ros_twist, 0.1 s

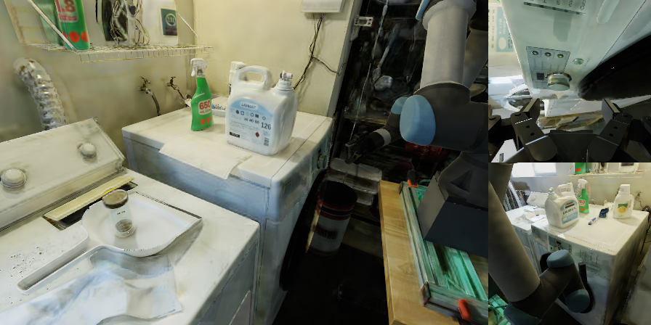R 307 -258 55, 62 74 -25, -16 -19 -97, 76. Camera 331 713 484, 36 -79 -49, -90 -43 3

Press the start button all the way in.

twist: {linear: {x: 0.000, y: 0.000, z: 0.000}, angular: {x: 0.01, y: -0.01, z: -0.03}}
gripper: {position: 0.085}
